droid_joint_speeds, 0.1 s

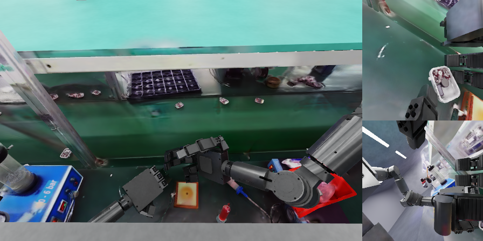R joints -19 80 125 107 -26 -59 56, 310 21 293, -24 90 36, -17 -40 90, 72, tips -59 -51 145, -79 -134 144, -56 -154 142, -6 -90 64. L joints -67 -75 -54 112 123 7 89, 312 122 56, 16 20 -97, 92 -38 7, 33, tips -57 88 123, -65 135 124, -35 144 124, -11 105 32. Torso joints 88. Base. Camera 59 2 755, 66 1 -75, 0 -100 0

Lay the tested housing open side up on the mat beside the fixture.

[0.00, 0.00, 0.00, 0.00, 0.00, 0.00, 0.00, 0.39, 0.000, 0.000, 0.000, 0.000, 0.000, 0.000, 0.000, 0.000, 0.000, 0.000, 0.000, 0.000, -0.04, -0.07, 0.01, -0.06, 0.02, 0.08, 0.15, 0.77, 0.000, 0.000, 0.000, 0.000, 0.000, 0.000, 0.000, 0.000, 0.000, 0.000, 0.000, 0.000, 0.000, 0.000, 0.000, 0.00]
